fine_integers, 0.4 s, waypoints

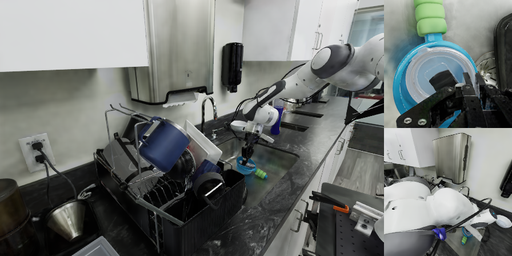R 535 -361 -71, 4 43 -90, 8 90 43, 10. Camera 241 564 472, 54 -77 -34, -82 -57 -1
53497,-36124,-7073,1379,30441,6964,1004

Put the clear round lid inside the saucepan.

53635,-36473,-7430,1272,30491,6730,17
